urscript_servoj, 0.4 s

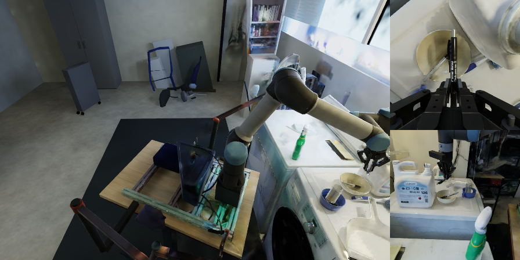R joints -168 -65 87 -116 -102 -67, 626 219 255, 10 -20 -98, 97 -18 14, 10. Camera 138 -794 1009, -34 73 -59, 91 42 0
servoj([-2.9273, -1.1292, 1.5205, -2.0210, -1.7859, -1.1714])
rq_move(225)

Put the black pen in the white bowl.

servoj([-2.9241, -1.1070, 1.5754, -2.1370, -1.8311, -1.3046])
rq_move(254)
